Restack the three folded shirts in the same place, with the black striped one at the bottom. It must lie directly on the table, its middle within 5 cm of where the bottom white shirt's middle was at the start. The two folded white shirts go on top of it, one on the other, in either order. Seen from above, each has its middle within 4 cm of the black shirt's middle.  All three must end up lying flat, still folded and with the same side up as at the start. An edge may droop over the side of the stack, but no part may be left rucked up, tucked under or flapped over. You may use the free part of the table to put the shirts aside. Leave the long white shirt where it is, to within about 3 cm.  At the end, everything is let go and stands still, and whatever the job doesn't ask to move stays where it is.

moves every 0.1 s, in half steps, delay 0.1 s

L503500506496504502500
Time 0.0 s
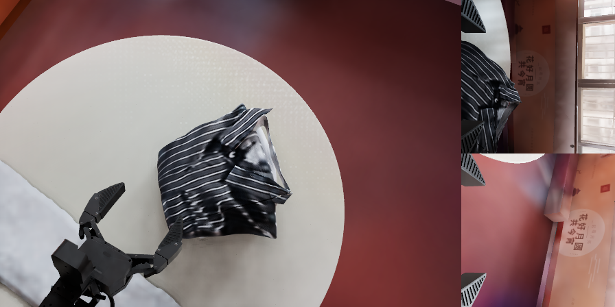C568 R613695289506559580600501492108e568686176 L472693312547524585588501452108e402671181

L503502510494506505500
L507494523491512511492e452508562
L511498531483518514492e443514589
L511490541484524518487
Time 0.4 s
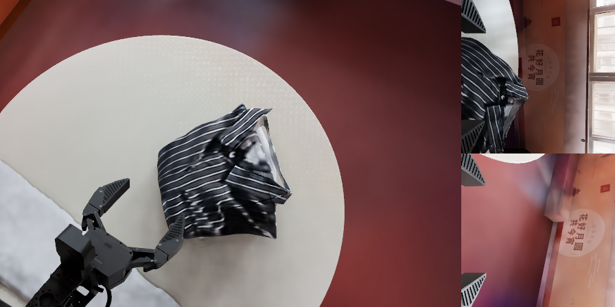C568 R613695289506559580600501492108e568686176 L473695314551533579584501446105e398672189

L511488545484524518490
L509486547484524520488
L513486547482524520492
L510488551482522520489
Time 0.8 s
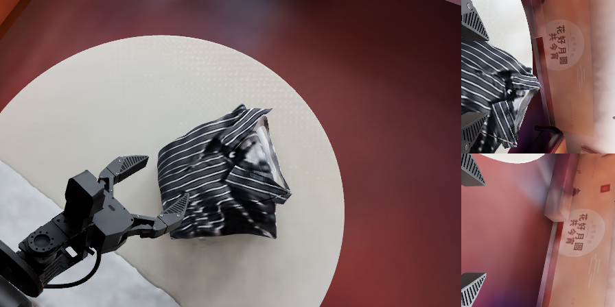C568 R613695289506559580600501492108e568686176 L476695321559554560571501430090e390675217

L512488551484522518492
L513492547482524518488
L513496545480524518491
L513496547480522518488
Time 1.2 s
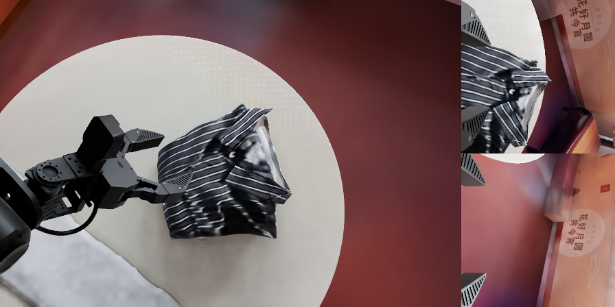C568 R613695289506559580600501492108e568686176 L479695329560567544559500420079e389670243

L515498545480524518491
L515498543480524518488e513406617
L509500545478522521491e526404608
L509500545478524521488
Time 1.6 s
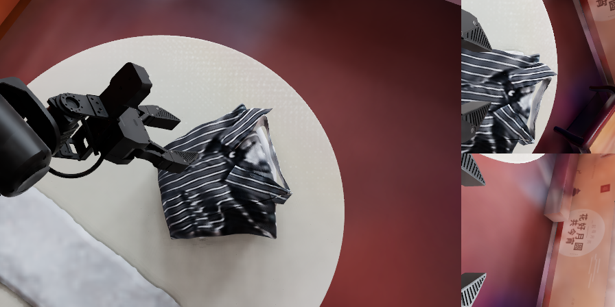C568 R613695289506559580600501492108e568686176 L482695336556580522545493411067e392655267

L511498545480524520491
L511500545480522520488
L513500543480522520491
L509500543480522520488
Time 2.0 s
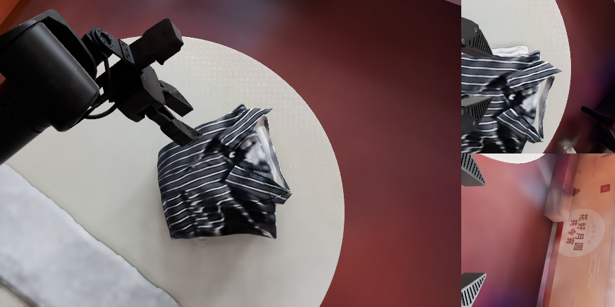C568 R613695289506559580600501492108e568686176 L485695345545589497528482406052e406639285

L507502544480522520492
L503516530484516518492
L502528516490512515495
L500534500493506509500
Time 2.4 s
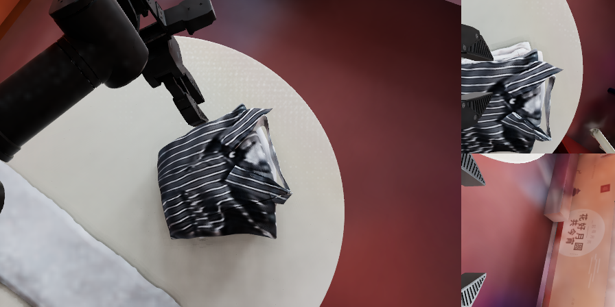C568 R613695289506559580600501492108e568686176 L487697350534592482518474405043e421632293

L501528492
L499524488
L501520488
L503516490
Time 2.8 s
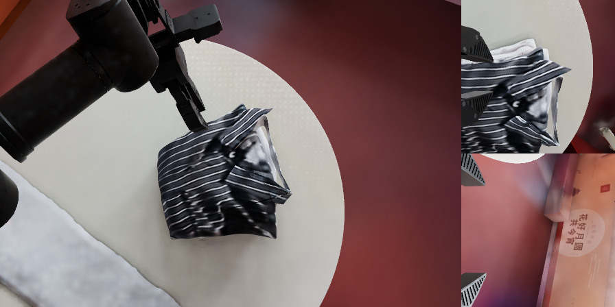C568 R613695289506559580600501492108e568686176 L487702348531593479517473405041e424633294

L503510494
L501510494
L501510494
L501514492
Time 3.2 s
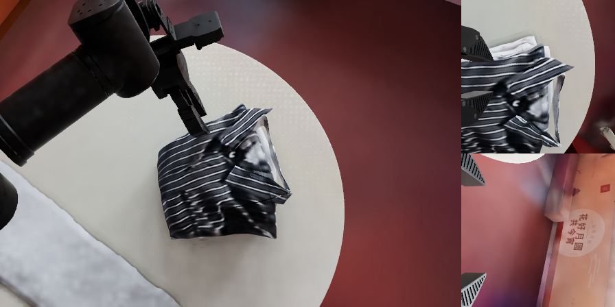C568 R613695289506559580600501492108e568686176 L487704347531593479517473405041e424634293

L501510494
L502504498
hold
hold
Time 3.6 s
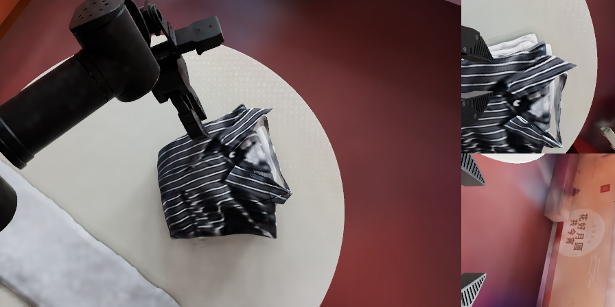C568 R613695289506559580600501492108e568686176 L487706346531593479517473405041e424635293

hold
L502502502
L504504504
L509508505
L509510507
L507510507
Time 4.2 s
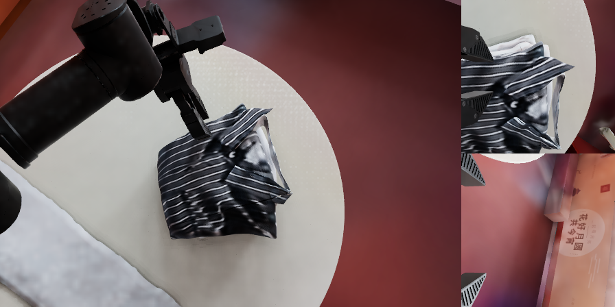C568 R613695289506559580600501492108e568686176 L489706347532592479517472405041e425635293

L503512506500498500500
L500516504
L500512502
L500512502
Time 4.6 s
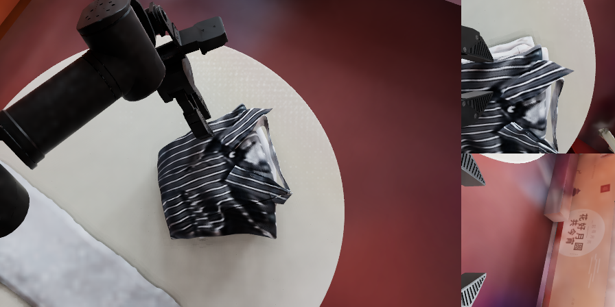C568 R613695289506559580600501492108e568686176 L489709348532592479518472406041e427636293

L500514502
L500514500
L500514500
L500514500
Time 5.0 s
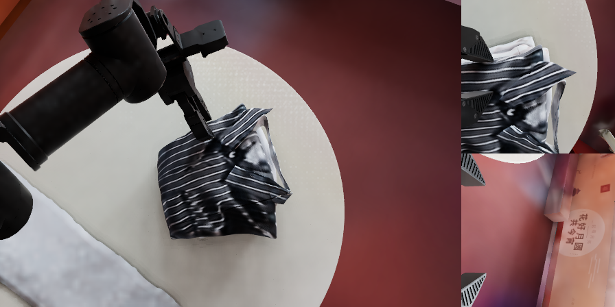C568 R613695289506559580600501492108e568686176 L489711348532592479518472406041e428637293

L498514500
L500514500
L500516500
L500514500
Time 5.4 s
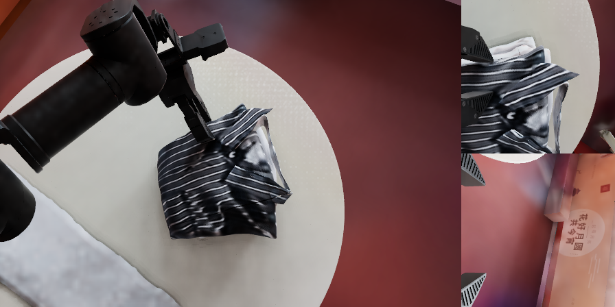C568 R613695289506559580600501492108e568686176 L489713348532592479518472406041e428638293

L500516500
L500500500
L500500500
hold
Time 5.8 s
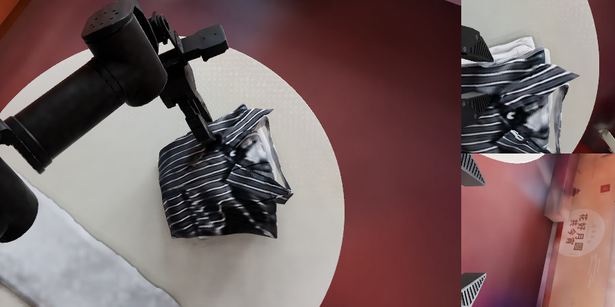C568 R613695289506559580600501492108e568686176 L490714348533592479518472406042e429639293

hold
L498502500500500500460
L498502500500500500460
L500504498500500500464
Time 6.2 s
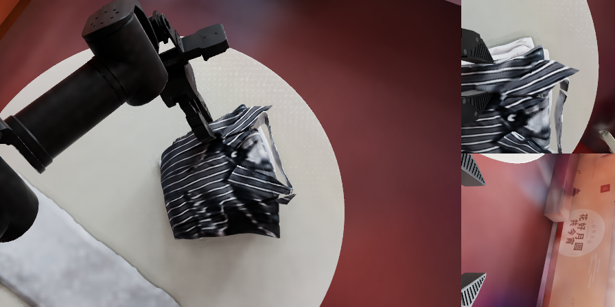C568 R613695289506559580600501492108e568686176 L490713348533592479518472406020e429638293

L496506500500500500481
L498506498500500500484
L498506496500500500485
L498508496498500502485
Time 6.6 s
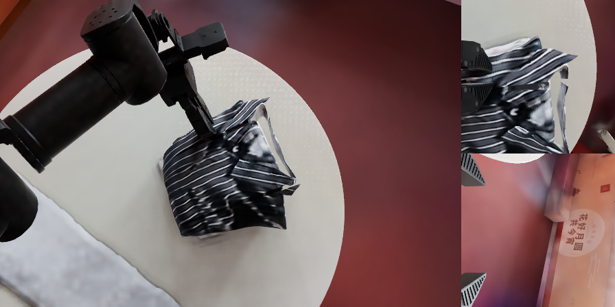C568 R613695289506559580600501492108e568686176 L490713349533592480518473405016e429638293

L498508496
L498508496500500502492
L498506496500500500492
L498506498500500500491
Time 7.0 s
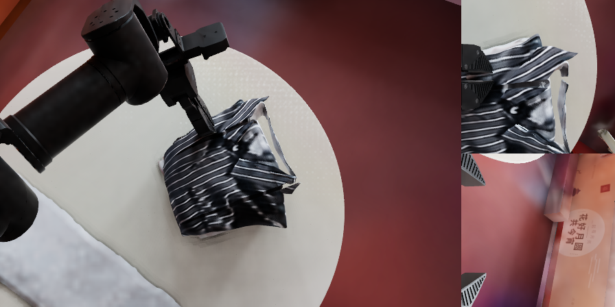C568 R613695289506559580600501492108e568686176 L490713349533592479518473405010e429638293

L498502498
L498498498
L498488498
L498480498
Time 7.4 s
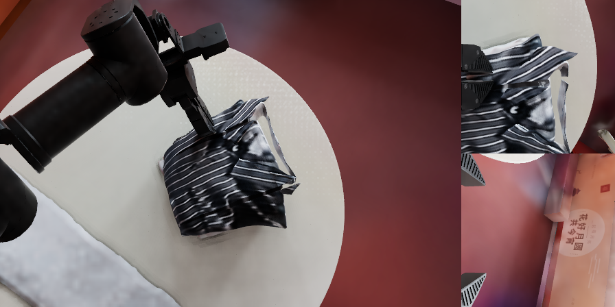C568 R613695289506559580600501492108e568686176 L490713348533592479518473406010e428638293

L498484500
L500494500
hold
hold
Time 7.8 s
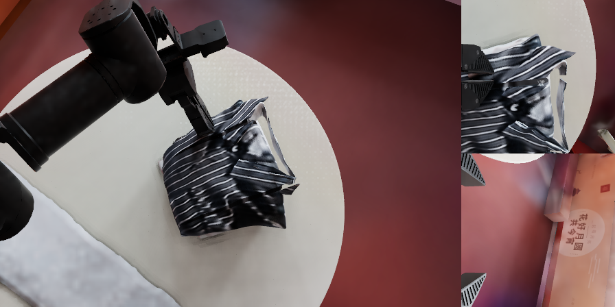C568 R613695289506559580600501492108e568686176 L490711348533592479518472406010e427637293

L490494503
L483490508
L461486514500496500491
L444486520500490502491
L430492520502480504492
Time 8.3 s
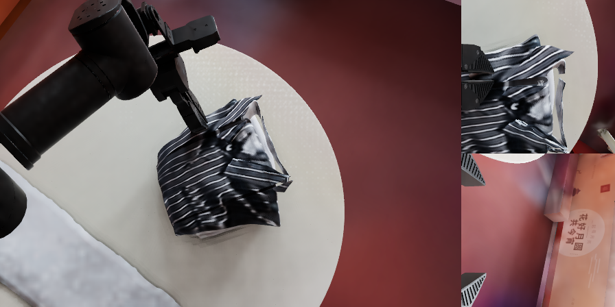C568 R613695289506559580600501492108e568686176 L485709350533592480520472406010e424637293

L431496516504472504491
L455498509504480500492
L454502507502480500491
L445506508502472502491
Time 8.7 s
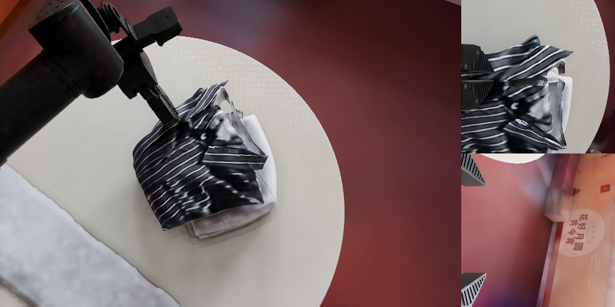C568 R613695289506559580600501492108e568686176 L472709353534593487535475410010e415637290

L447504508502474502492
L450504505504476502492
L443504508504470502492
L449504508502476502491
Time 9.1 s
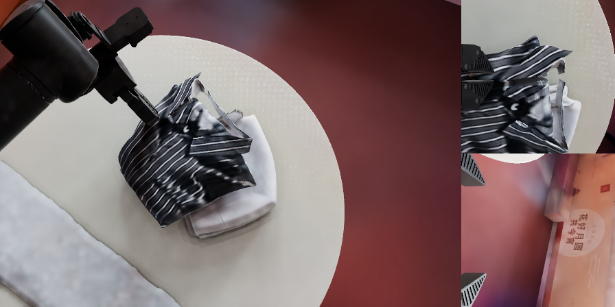C568 R613695289506559580600501492108e568686176 L461711355533594496552478418010e407638287

L451502507502476502491
L443504508504470502491
L447504510504474502491
L449504508502476502492
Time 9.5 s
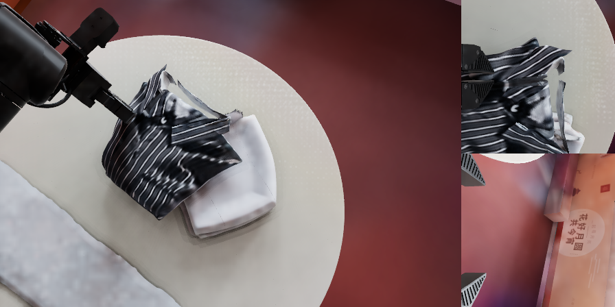C568 R613695289506559580600501492108e568686176 L449712356531595504568481429010e401640283

L443504508502470502491
L447502510502474502492
L449502510504476500491
L441506511504470502491
